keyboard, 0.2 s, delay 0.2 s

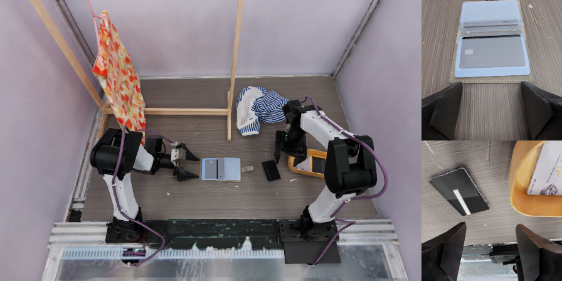R 271 895 417, -1 100 -4, 98 0 -18, 60. L -76 950 420, 98 18 -2, -2 1 -100, 71. Camera 968, -2 87 50, 100 2 0

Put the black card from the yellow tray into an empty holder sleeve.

R> d6 f1 x1 L> x1
